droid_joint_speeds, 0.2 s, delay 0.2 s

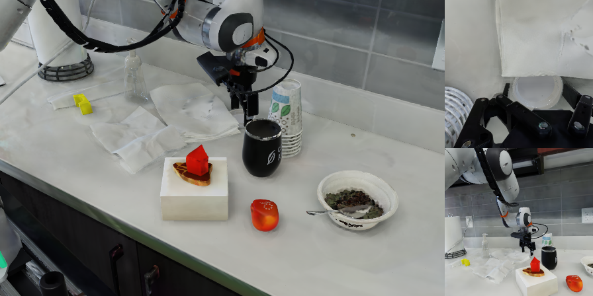R joints -9 45 10 -92 -11 136 31, 693 1 9, -1 0 -100, 41 91 0, 84. Camera -157 -792 687, 58 59 -55, 72 -70 1

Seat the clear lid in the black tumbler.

[0.00, 0.00, 0.00, 0.00, 0.00, 0.00, 0.00, 0.00]
